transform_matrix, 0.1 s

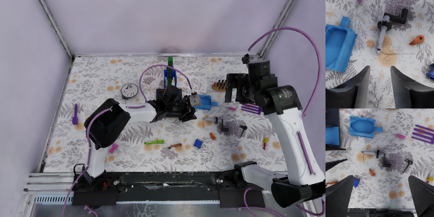R 257 -266 302, 71 1 -70, 0 -100 -1, 86. L 295 -131 92, 11 -91 -40, -99 -10 -4, 33. Camera -192 20 958, 51 0 -86, -1 -100 0
right matrix: 0.704 0.004 0.710 0.257 -0.002 -1.000 0.007 -0.266 0.710 -0.006 -0.704 0.302; gripper: 0.086
left matrix: 0.000 -0.994 0.105 0.295 -0.406 -0.096 -0.909 -0.131 0.914 -0.042 -0.404 0.092; gripper: 0.033

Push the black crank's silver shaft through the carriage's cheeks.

right gripper: 0.087
left matrix: -0.156 -0.988 -0.021 0.303 -0.289 0.066 -0.955 -0.152 0.945 -0.143 -0.296 0.076; gripper: 0.032
